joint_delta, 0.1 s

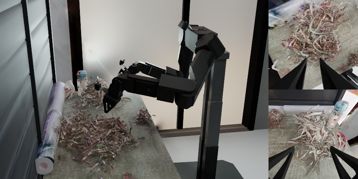R joints -3 16 -9 -107 -20 8 55, 455 -305 158, 83 6 -55, 7 -100 0, 99. L joints 52 -48 -48 79 66 -4 -74, 545 325 215, 35 -19 -92, -41 -91 3, 35. Camera 572 1780 848, -10 -93 -34, -99 11 0

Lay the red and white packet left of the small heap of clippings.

R478546482535466515524500 L489442490545520515504501
